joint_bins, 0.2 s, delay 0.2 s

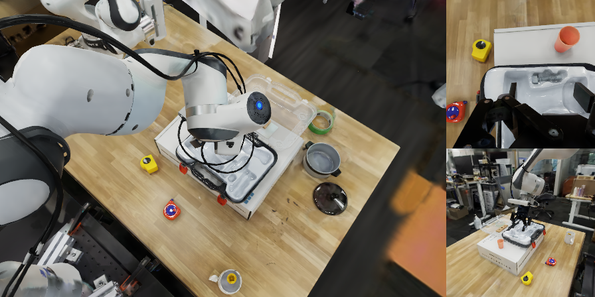R joints -9 29 -3 -111 42 126 51, 594 -19 213, 2 52 -85, 100 -5 -1, 80. Camera 269 -351 1001, 36 28 -89, 62 -78 1

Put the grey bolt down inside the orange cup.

127 131 129 132 129 126 126 228
